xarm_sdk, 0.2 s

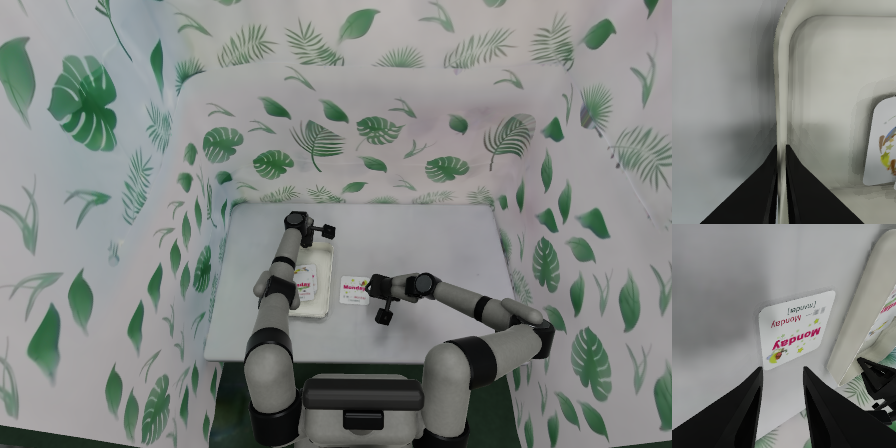R 406 -60 60, 30 47 -83, 2 87 50, 33. L 589 167 29, -5 0 -100, -100 7 5, 5. Camera -107 26 1242, 54 2 -84, 1 -100 -2
right.set_servo_cartesian([405.6, -60.4, 60.0, 149.2, 14.4, 170.0])
right.set_gripper_position(313)
left.set_servo_cartesian([589.5, 167.1, 28.6, 177.2, -0.2, -93.9])
left.set_gripper_position(50)

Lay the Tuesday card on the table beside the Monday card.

right.set_servo_cartesian([408.7, -58.3, 74.4, 151.1, 15.3, 170.5])
right.set_gripper_position(323)
left.set_servo_cartesian([590.1, 169.5, 28.0, 177.2, -0.4, -93.9])
left.set_gripper_position(0)
